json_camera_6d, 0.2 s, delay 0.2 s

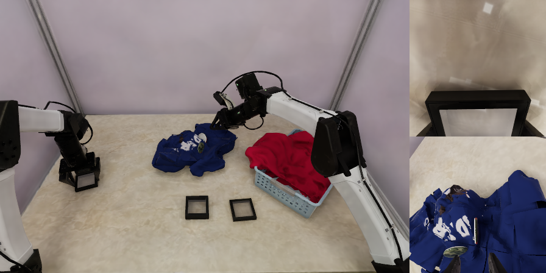R 39 -37 873, -71 34 61, 63 -7 77, 27. L -402 148 813, 1 78 63, 94 -22 27, 69. Camera 648, 0 -77 -64
{"right": {"position": [0.039, -0.037, 0.873], "rotation": [-0.306, -0.937, 0.168, 0.632, -0.068, 0.772], "gripper": 0.027}, "left": {"position": [-0.402, 0.148, 0.813], "rotation": [-0.347, -0.584, 0.734, 0.938, -0.222, 0.266], "gripper": 0.069}}

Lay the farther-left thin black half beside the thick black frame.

{"right": {"position": [0.011, -0.006, 0.904], "rotation": [-0.303, -0.937, 0.173, 0.625, -0.059, 0.778], "gripper": 0.026}, "left": {"position": [-0.364, 0.110, 0.759], "rotation": [-0.253, -0.608, 0.753, 0.968, -0.162, 0.194], "gripper": 0.057}}
